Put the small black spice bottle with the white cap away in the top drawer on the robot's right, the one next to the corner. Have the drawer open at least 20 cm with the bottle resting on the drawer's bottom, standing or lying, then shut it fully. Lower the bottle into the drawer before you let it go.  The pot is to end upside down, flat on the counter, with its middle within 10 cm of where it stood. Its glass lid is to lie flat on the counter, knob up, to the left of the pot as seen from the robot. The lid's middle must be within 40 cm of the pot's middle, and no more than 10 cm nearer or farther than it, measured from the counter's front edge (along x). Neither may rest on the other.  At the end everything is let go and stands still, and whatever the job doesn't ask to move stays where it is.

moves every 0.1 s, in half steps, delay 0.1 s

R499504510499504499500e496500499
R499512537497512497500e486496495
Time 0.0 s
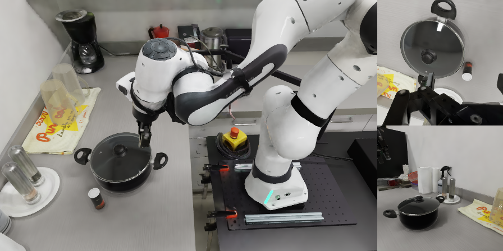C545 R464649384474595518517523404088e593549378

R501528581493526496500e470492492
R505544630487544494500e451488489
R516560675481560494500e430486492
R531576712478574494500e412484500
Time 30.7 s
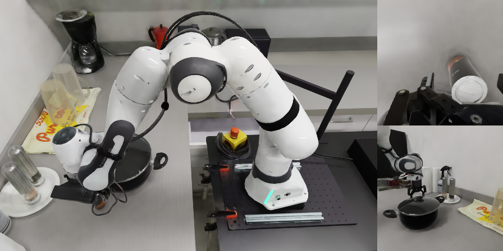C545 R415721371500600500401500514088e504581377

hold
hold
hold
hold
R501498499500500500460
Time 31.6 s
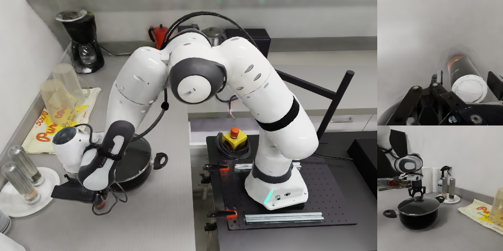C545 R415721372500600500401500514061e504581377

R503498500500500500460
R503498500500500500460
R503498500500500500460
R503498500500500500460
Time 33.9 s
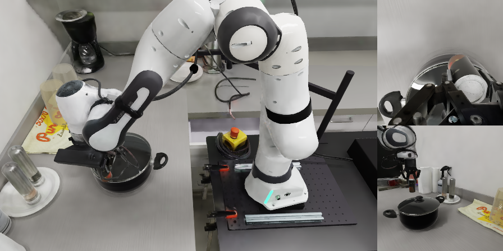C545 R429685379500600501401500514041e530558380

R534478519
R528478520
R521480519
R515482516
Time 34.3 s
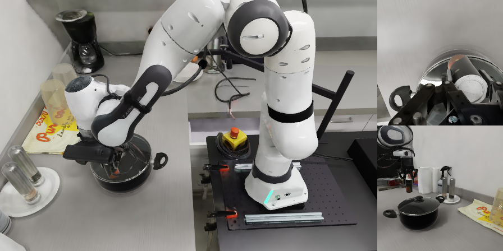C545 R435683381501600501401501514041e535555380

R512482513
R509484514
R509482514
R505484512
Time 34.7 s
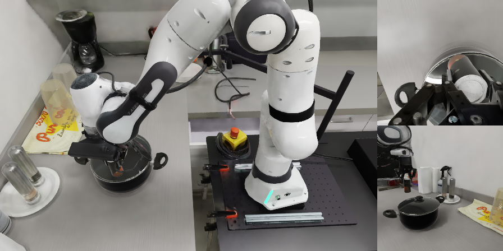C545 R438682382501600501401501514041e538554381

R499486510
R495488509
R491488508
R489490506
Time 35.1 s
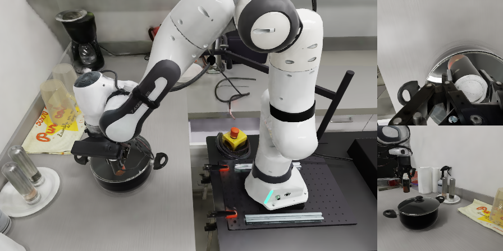C545 R440681383501600501401501514041e539553381

R489490506
R492494503
R493496499
R494498498
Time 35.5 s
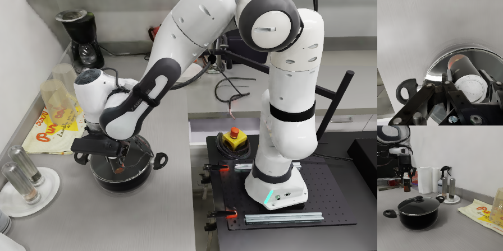C545 R439680384500600501401500514041e540553382

R496500496
R496500499
hold
hold
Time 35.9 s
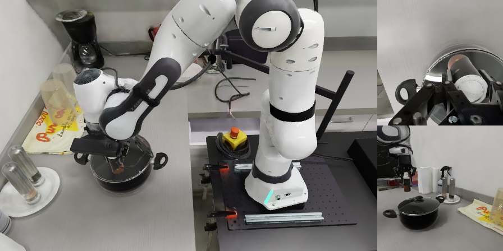C545 R439680384499600500401499513041e540552382

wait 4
R526498513499498499490
R553494525
R579488538499494499490
R576486532
R586478533
R593476534500494503490
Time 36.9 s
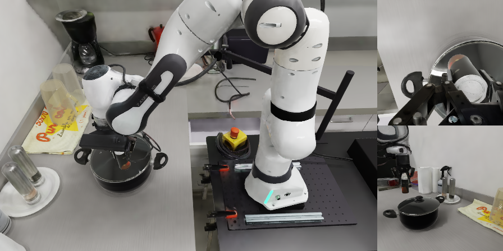C545 R445680389501600500401501512041e544551383

R602476539500494503490
R585480530500494503490
R584484537500494503490
R585490546500494503490
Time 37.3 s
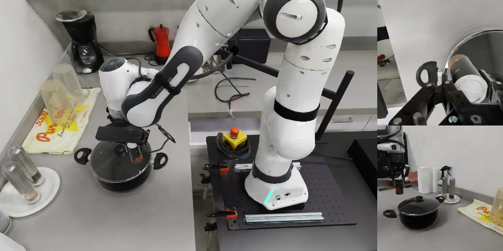C545 R455678394502600500400502510041e554548384

R590494555502494504490
R591500567502494504490
R585504570502494504490
R581508572500494506490
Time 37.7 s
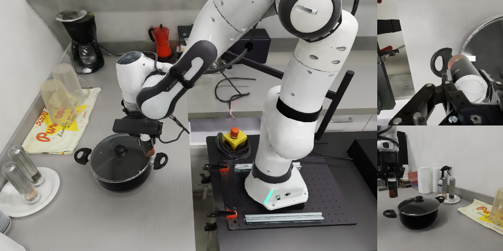C545 R466678402502600500400502507041e562547385

R558506549500494506490
R554510551500496506490
R553514555502496504490
R556518566502496504490
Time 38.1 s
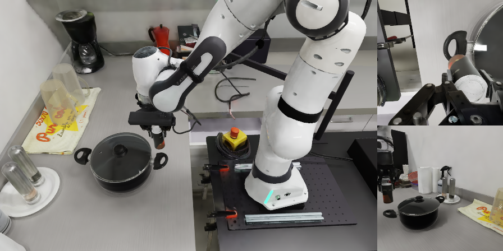C545 R474679412502600500400502506041e567547386

R549514554502496504490
R549514557500496506490
R550514558500494506490
R555518567502494504490
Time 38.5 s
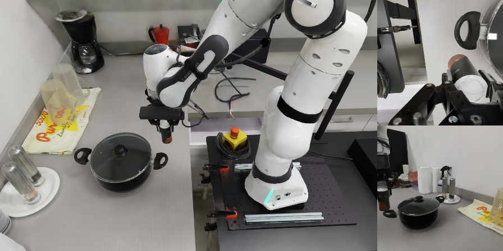C545 R481682422502600500400502505041e568547387

R547514552
R547516552
R547518555
R554522566500496503490
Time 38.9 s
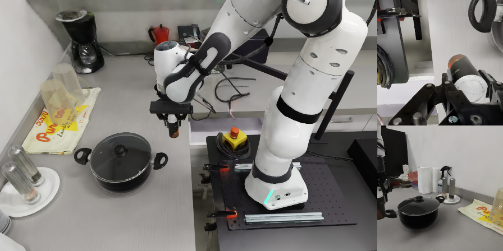C545 R487684431501600500400501504041e569547389

R544520555
R545522558
R545524561501494501490
R550528571501494501490
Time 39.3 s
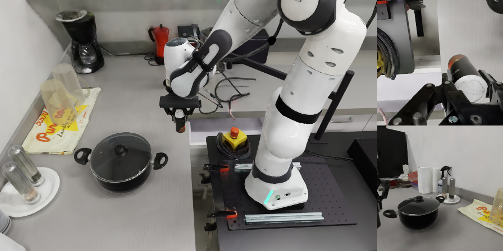C545 R494686441501600499400501503041e569547390

R540524557
R539524561
R538524566
R543524575501496501490
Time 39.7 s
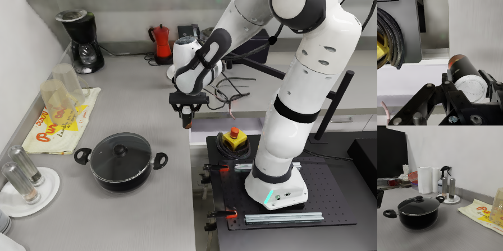C545 R501689450501600499400501501041e567547393

R534522562
R535522563
R537524567500498503490
R542526577
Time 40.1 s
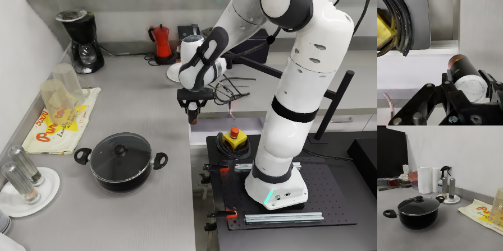C545 R507692459501600500400501499041e564548395

R534522565
R535524569501498501490
R537524570
R542526580501496501490
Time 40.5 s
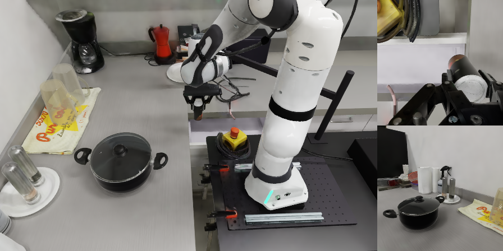C545 R513694469500600499400500498041e559549399

R535522566
R538528568
R538534571
R543538575503498500490
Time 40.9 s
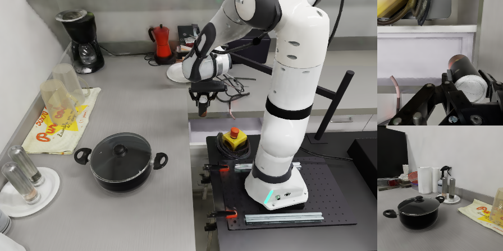C545 R519697478499600499400499497041e554552403

R543554575
R540568570
R532574560
R527586548
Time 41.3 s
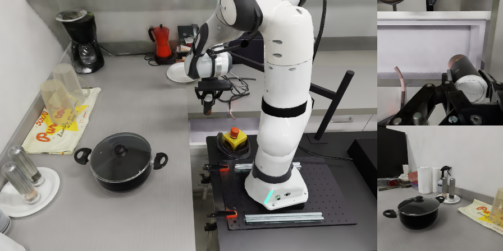C545 R526704487499600499400499496041e547556409

R521594540
R518600534
R513576528
R511578523
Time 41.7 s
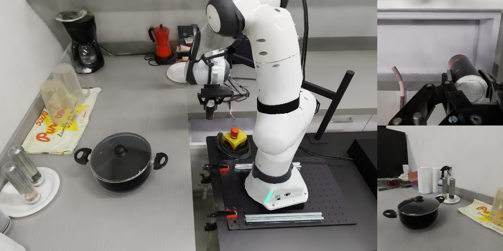C545 R529717491500600498400500496041e540564419

R509580524
R507588522
R510570519
R508576518
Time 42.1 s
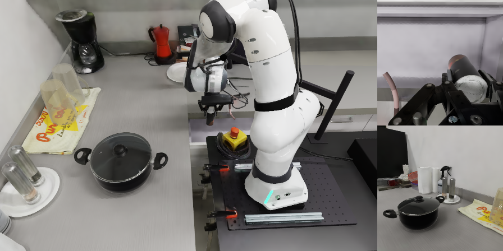C545 R530728493500600498400500495041e536572427

R507580517
R505590515
R507570514
R507576514
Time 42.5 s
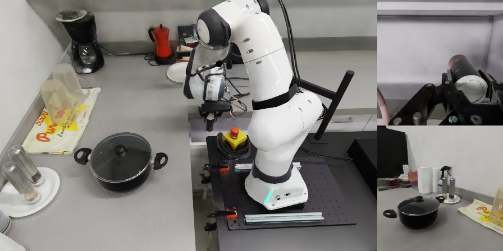C545 R530740493500600498400499495041e535580434

R505580515
R504588514
R507570514
R508566512
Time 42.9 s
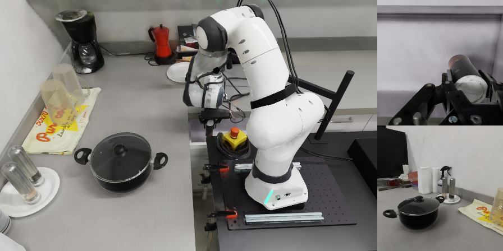C545 R530751493499600498400499495041e534588441

R507558514
R505552512
R505546512
R506540511
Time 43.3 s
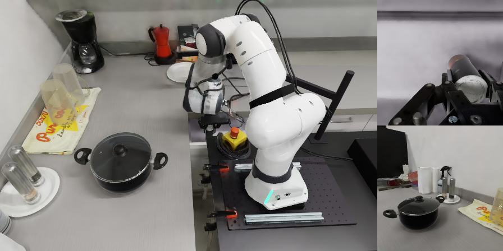C545 R530760493499600498400499496041e534596445

R506532511
R508526509
R508522509
R508520509
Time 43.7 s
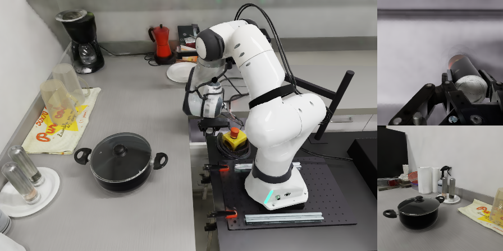C545 R530765494499600498400499496041e535601447

R509520508
R509518508
R509514508
R509508508
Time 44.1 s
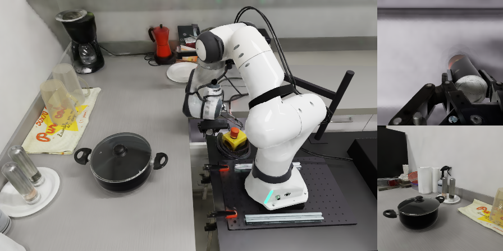C545 R530767494499600498400499496041e535603448

R509502508
R509500505
R509498505
R509500502
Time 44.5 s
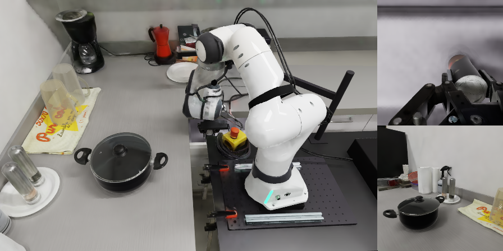C545 R530768495499600499400499496041e535604448

R507500501
R504500498
hold
hold
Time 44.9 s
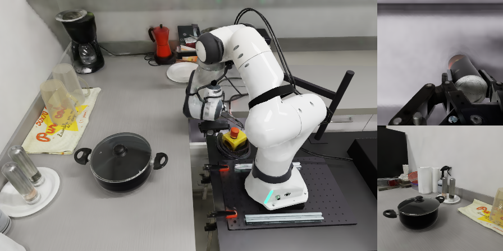C545 R531768495500600500400500496041e535605449

hold
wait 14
R500496500500498500529
R500496500500498500529
R500490500500498500529
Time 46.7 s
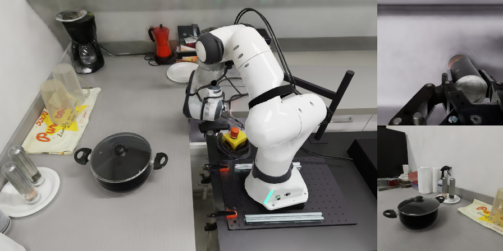C545 R531768495500600500400500496045e535604449

R500484500500500500522
R500458497500500500513
R501436496
R502402489
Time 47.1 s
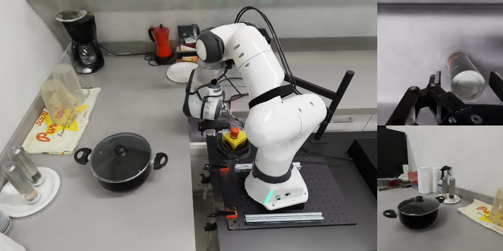C545 R531766495499600501400499496071e535602448

R503378481
R504362466
R501354453494500498500
R502392456493502499500
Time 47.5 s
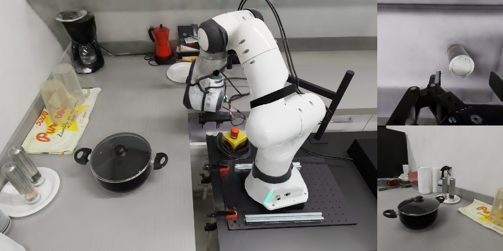C545 R531750495499600503400499495071e536590442

R501432463493502499500
R503470473494502498500
R507494483494502498500
R506504490496502496500
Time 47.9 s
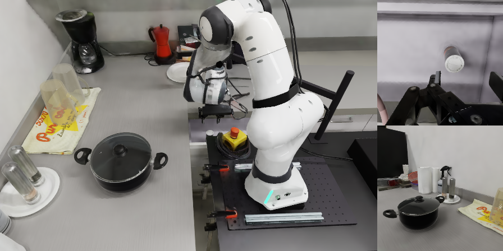C545 R531739491498600502400498494071e537578434

R504504496496502496500
hold
hold
R496502504
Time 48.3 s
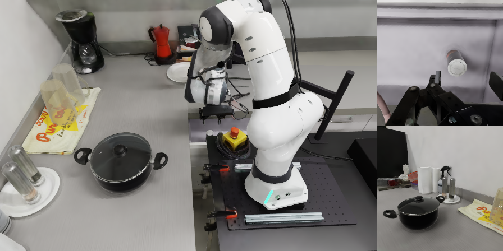C545 R532739490500600500400500495071e537578434

R496502504
R498502506
R498502506
R498502506
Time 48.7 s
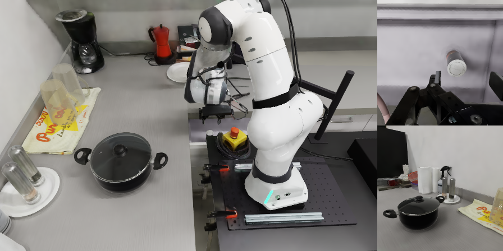C545 R531739490500600500400500495071e536578434

R499502504
R500504503
R501504501
R501504501
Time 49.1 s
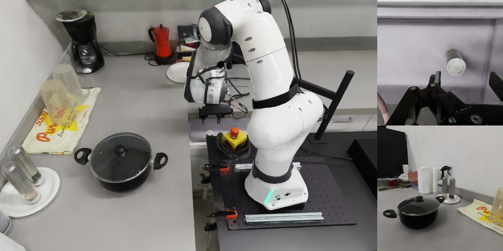C545 R531739490500600500400500495071e536578434

hold
hold
hold
hold
hold
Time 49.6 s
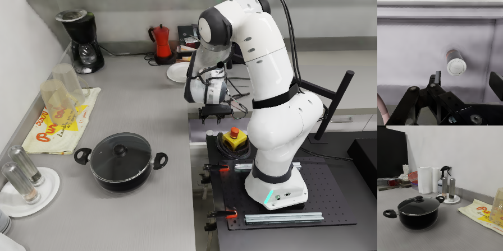C545 R531739490500600500400500495071e536579434

hold
R501498469484500500460
R505498437469500499460
R503494415456500498460
R501486405452502497460
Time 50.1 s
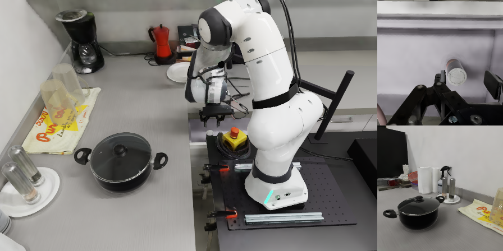C545 R532741485501599490400500495054e536579434

R498482402452502497460
R497480401452502497461
R496482429467502501470
R497490431473502500480
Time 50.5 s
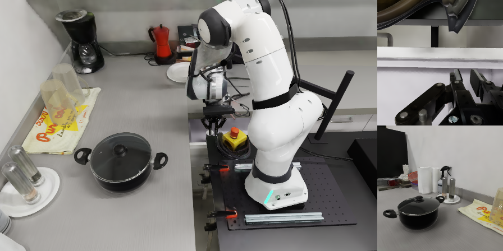C545 R533740471502594465400500495016e536578434

R498496424473502500489
R497498434479500500500
R497500455487500499500
R496500475494500500500
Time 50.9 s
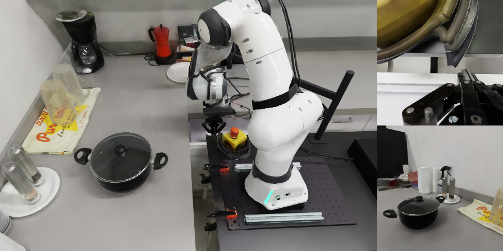C545 R533740462503588453400500495000e536579434

R495518472
R495538463
R496556456
R494570455
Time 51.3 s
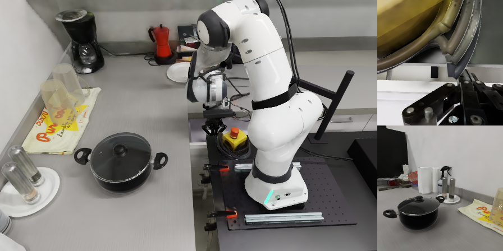C545 R534742458504587451400501494000e535580435

R494556468
R493536481502504504500
R490518502503504505500
R486508522505504507500
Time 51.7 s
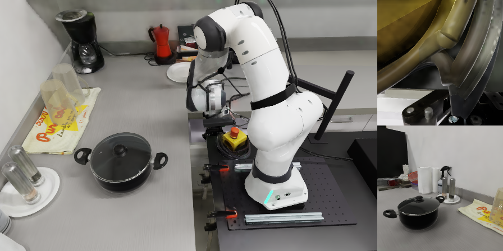C545 R535750453506586450400503493000e533585438

R482506538506504508500
R484508545509504508500
R487510560515504508500
R486512579523502507500
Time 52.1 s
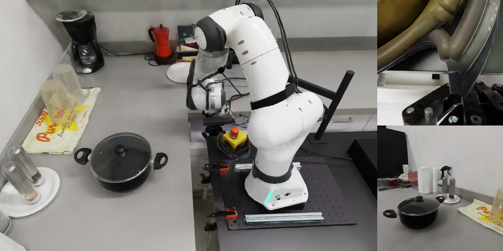C545 R534750456505587451400502494000e533586438

R485514604532502507500
R485514626540502506500
R486514618539502508500
R485512620540502506500
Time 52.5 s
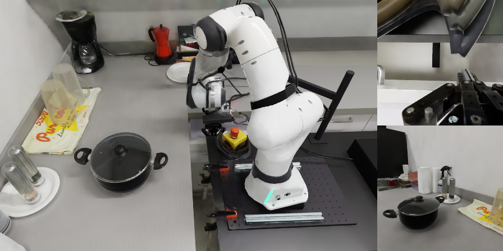C545 R534750466504592461400502495000e534586439

R485512620539502508500
R485510604536500508500
R485510607536500508500
R486508610539500508500
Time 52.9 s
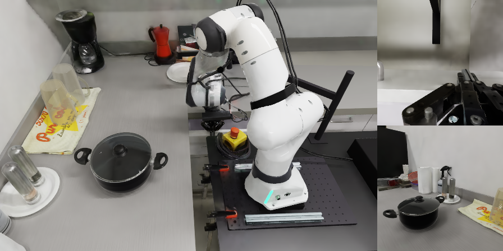C545 R533751480503597476400502495000e534587440

R485508602534500506500
R485508607536500508500
R486506613539500508500
R485506604536500508500
